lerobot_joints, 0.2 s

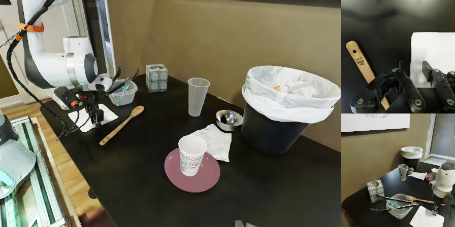R joints 34 27 -13 -158 -43 187 59, 289 165 22, 0 -1 -100, -8 100 -1, 40. Camera 120 -491 501, 56 61 -56, 76 -64 5
{"j1.pos": 33.7, "j2.pos": 27.2, "j3.pos": -12.8, "j4.pos": -158.3, "j5.pos": -42.7, "j6.pos": 187.0, "j7.pos": 59.2, "grip.pos": 45}

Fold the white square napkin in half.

{"j1.pos": 35.9, "j2.pos": 32.3, "j3.pos": -14.2, "j4.pos": -155.8, "j5.pos": -41.7, "j6.pos": 190.6, "j7.pos": 60.0, "grip.pos": 45}
